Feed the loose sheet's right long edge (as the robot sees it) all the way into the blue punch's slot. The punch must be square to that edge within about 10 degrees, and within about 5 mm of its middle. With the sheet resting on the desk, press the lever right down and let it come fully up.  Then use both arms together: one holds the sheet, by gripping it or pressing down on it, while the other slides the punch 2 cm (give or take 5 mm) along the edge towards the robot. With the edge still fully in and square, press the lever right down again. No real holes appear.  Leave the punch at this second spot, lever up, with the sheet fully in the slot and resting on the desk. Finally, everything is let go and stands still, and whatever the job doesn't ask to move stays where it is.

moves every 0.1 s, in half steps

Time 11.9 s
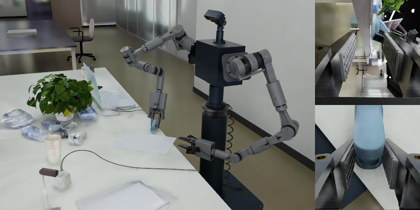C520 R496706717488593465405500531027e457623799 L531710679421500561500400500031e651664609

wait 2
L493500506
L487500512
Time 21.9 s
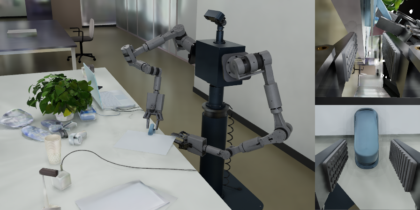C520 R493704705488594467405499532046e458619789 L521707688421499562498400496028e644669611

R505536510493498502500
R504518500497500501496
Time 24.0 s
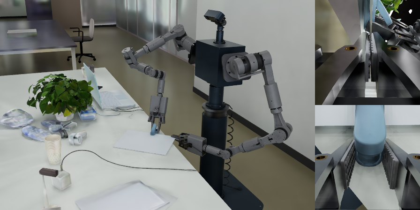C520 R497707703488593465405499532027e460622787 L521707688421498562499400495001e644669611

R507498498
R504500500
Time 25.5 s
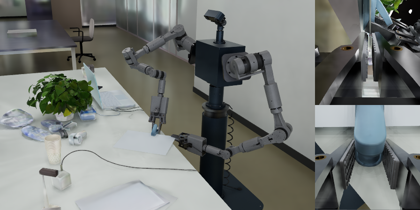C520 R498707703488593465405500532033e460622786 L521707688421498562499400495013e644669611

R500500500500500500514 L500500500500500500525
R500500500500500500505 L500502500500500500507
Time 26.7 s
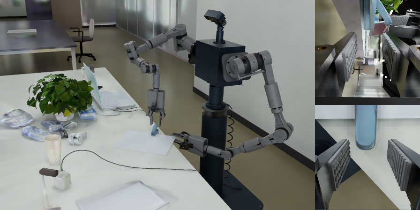C520 R498695703499600499405500531036e464610769 L523707686421498562499400496028e645668610

R502464490505500498460 L532500476
R500488500500500500470e503504499 L535502474
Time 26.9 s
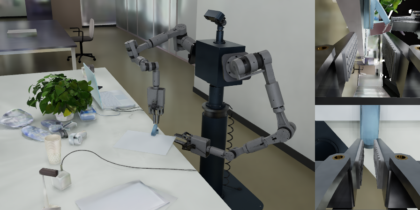C520 R498692703500600501405500531005e465608767 L527707683421498562499400495028e647666608

R500500496499500502490e503510499 L536504473
R501512498 L536502473
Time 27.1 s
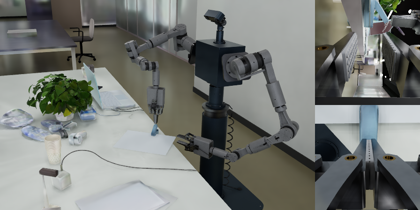C520 R498692702499600500405500531000e465609767 L529707681421498562499400495028e649665607

R500518500 L536502473
R503524510 L521502482500500500516
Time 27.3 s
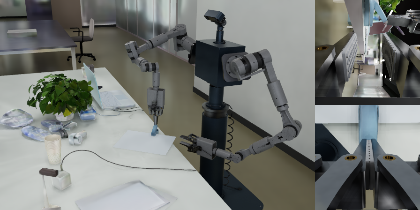C520 R498694703499600500405499531000e465610767 L534707678421498562499400495029e652663605

R506526517 L509502493498500499516
R506526517 L503500499500500500513
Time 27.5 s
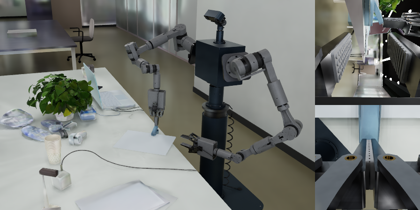C520 R499697704499600500405499531000e465612768 L534707678421498562499400495041e652662605

R505526515
R504524512
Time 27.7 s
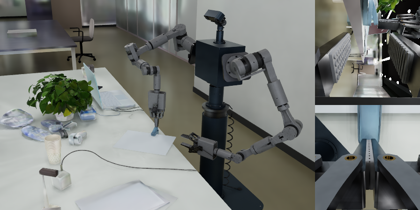C520 R499699706499600500405499531000e465613769 L534707678421498562499400495042e652662605

R503520510
R500514504
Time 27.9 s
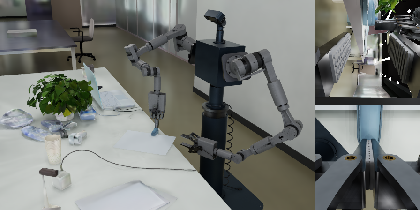C520 R499701706499600500405499531000e465614770 L534707678421498562499400495042e652662605

R499510502
R499506502
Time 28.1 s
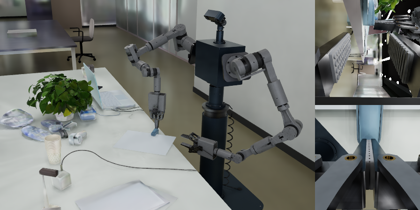C520 R499701706499600500405499531000e465615770 L534707678421498562499400495042e652662605

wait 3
R500492496
R497482490
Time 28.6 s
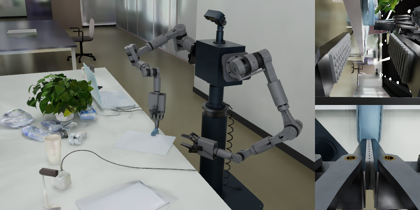C520 R499701706500600500405500531000e465614770 L534707678421498562499400495042e652662605

R495474485
R494470481
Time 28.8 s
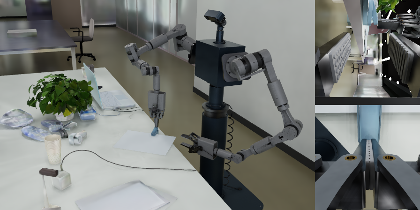C520 R499698705500600501405499531000e465613768 L534707678421498562499400495042e652662605

R493470478
R491470478
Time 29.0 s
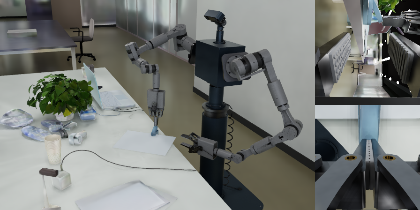C520 R498695703500600501405499531000e466611767 L534707678421498562499400495042e652662605

R495478485
R500484496
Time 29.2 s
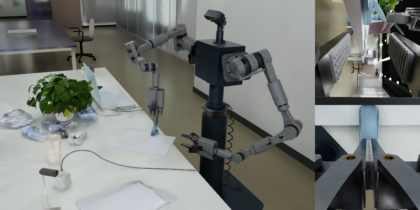C520 R497693701499600500405499531000e466609766 L534707678421498562499400495042e652662605

R508478520500500500523
R513472539500502500523
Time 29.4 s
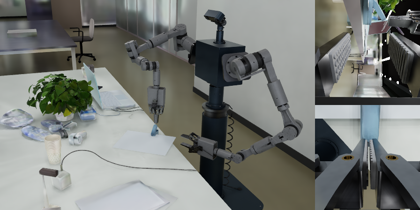C520 R499691704499600501405499531009e465608767 L534707678421498562499400495042e652662605

R513470545500500500540e483500528
R513470545500500500528e483502528
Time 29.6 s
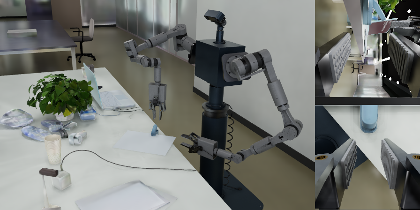C520 R500687709499600501405499531033e463608770 L534707678421498562499400495042e652662605

R515472546500500500540
R513470545500500500529
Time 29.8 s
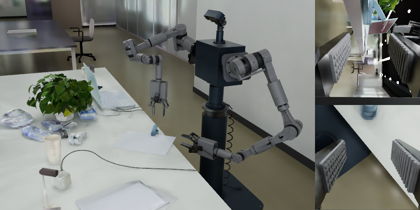C520 R502684714499600501405499531056e461607772 L534707678421498562499400495042e652662605

R510476536500500500530
R507482528500500500517
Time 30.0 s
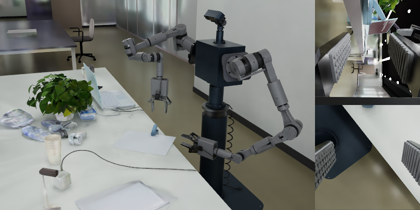C520 R503682717499600501405499531070e460607774 L534707678421498562499400495042e652662605

R503490514500500500510
hold
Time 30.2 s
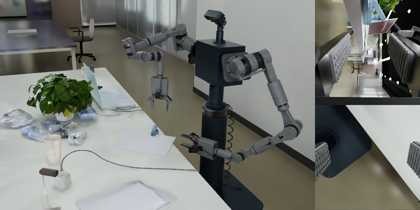C520 R503681719499600501405499531078e460606775 L534707678421498562499400495042e652662605

hold
hold
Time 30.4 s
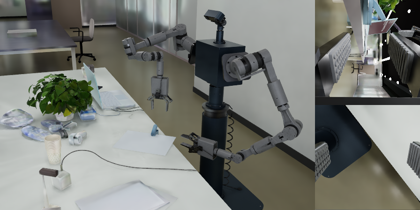C520 R503681719499600501405499531078e460606775 L534707678421498562499400495042e652662605

hold
hold
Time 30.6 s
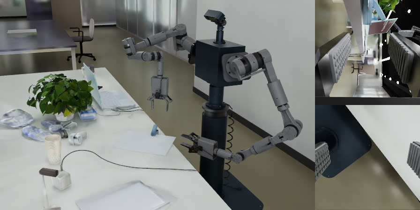C520 R503681719499600501405499531078e460606775 L534707678421498562499400495042e652662605

hold
hold
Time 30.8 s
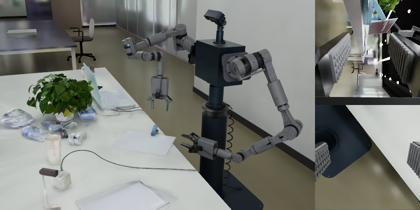C520 R503681719499600501405499531078e460606775 L534707678421498562499400495042e652662605

hold
hold
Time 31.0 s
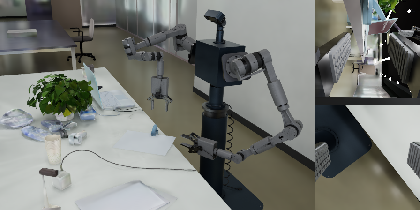C520 R503681719499600501405499531078e460606775 L534707678421498562499400495042e652662605

hold
hold
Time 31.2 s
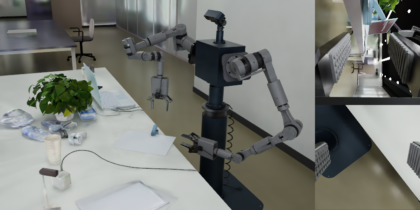C520 R503681719499600501405499531078e460606775 L534707678421498562499400495042e652662605

hold
hold
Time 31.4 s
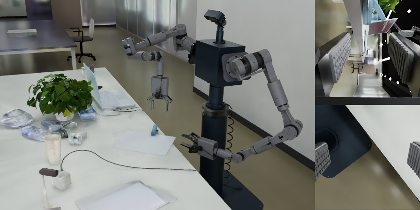C520 R503681719499600501405499531078e460606775 L534707678421498562499400495042e652662605

done
